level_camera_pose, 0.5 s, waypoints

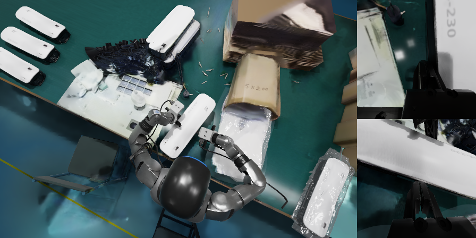R 106 830 167, -67 63 39, 35 -19 92, 0. L 7 845 263, 45 83 34, 74 -13 -66, 0. Camera 917, 0 96 28, 100 0 0
R526708292433563539535481592000 L502711316545583534574487434000

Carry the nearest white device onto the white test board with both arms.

R513700292428553545535473590000 L502711312558580516553477418000
